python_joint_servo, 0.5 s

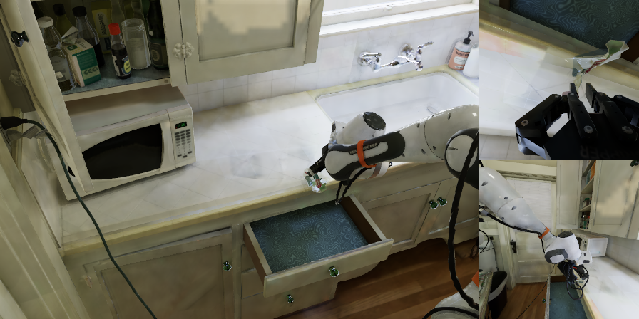R joints -66 39 32 -110 -9 167 -27, 611 -395 67, 47 -5 -88, 17 99 4, 22. Camera 158 572 1075, 46 -58 -68, -78 -62 0
arm.servo_j([-1.156, 0.679, 0.567, -1.917, -0.149, 2.922, -0.463])
arm.gripper.move(0.022)

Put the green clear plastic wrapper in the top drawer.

arm.servo_j([-1.006, 0.481, 0.472, -2.143, -0.152, 2.983, -0.275])
arm.gripper.move(0.000)
